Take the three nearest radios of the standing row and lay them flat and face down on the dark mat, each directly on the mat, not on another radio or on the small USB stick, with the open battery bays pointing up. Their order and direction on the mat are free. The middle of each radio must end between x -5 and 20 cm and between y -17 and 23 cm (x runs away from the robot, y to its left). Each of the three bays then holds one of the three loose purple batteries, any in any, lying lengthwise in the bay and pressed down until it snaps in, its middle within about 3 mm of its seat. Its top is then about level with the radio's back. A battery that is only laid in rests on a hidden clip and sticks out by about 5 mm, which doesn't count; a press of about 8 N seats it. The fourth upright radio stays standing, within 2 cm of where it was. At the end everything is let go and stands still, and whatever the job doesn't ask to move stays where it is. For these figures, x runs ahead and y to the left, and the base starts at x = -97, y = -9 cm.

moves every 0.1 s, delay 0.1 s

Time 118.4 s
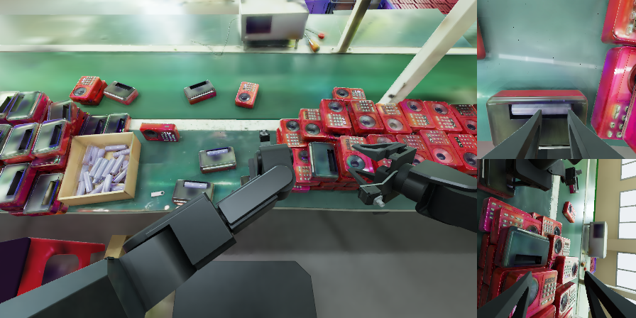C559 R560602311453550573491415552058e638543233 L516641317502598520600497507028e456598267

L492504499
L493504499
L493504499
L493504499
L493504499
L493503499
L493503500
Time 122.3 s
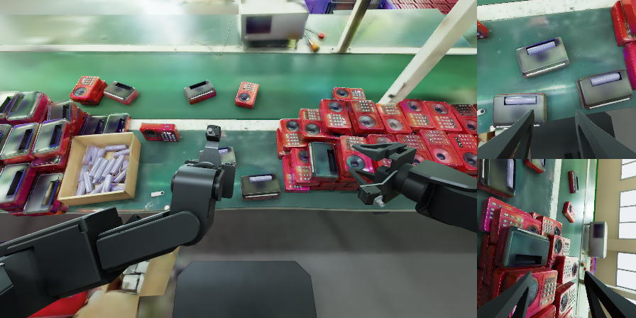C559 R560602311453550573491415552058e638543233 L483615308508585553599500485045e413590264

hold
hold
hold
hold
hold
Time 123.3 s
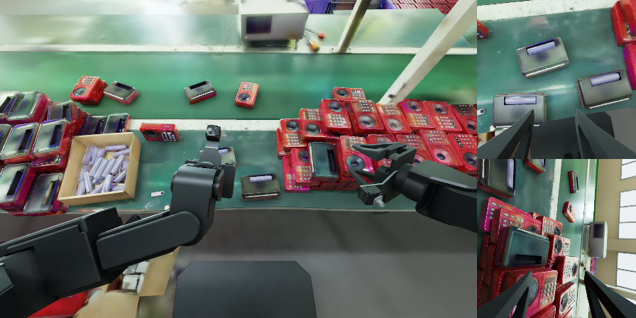C559 R560602311453550573491415552058e638543233 L483615308508585553599500485045e413590264

hold
hold
hold
hold
hold
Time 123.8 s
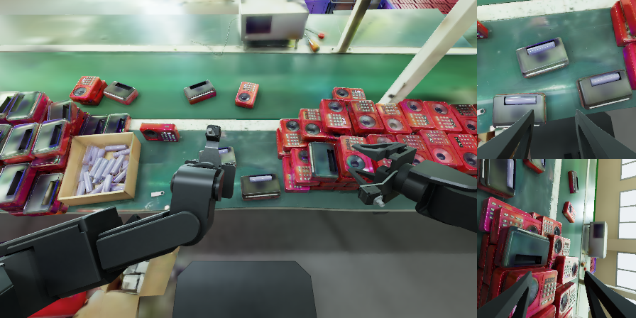C559 R560602311453550573491415552058e638543233 L483615308508585553599500485045e413590264

done
